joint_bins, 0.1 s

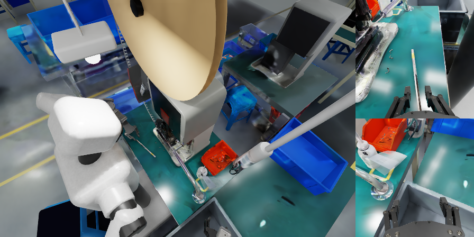R joints -55 24 57 -118 23 23 59, 257 -434 152, 75 31 -59, 39 -92 1, 72. L joints 59 64 -15 -106 -33 -27 -57, 186 216 60, 14 -90 -41, -99 -15 -1, 26. Camera 109 -334 1049, 32 43 -84, 80 -60 0

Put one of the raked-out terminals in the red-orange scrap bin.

128 128 128 128 128 128 128 255 122 117 136 124 135 138 141 90
